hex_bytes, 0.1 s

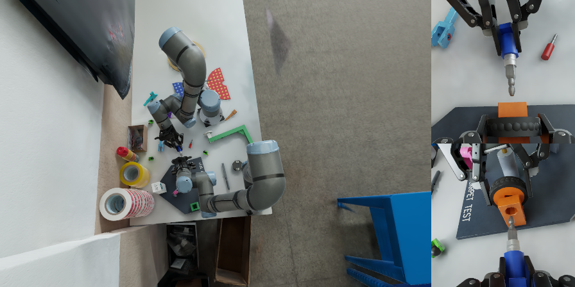R -222 1376 342, 38 68 -62, -92 27 -27, 23. L -192 1370 244, -14 87 47, 96 0 27, 57. Camera 1429, 0 96 26, 100 0 0

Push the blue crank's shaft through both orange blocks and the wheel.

800800800800800800FE77F980180C800800800D03
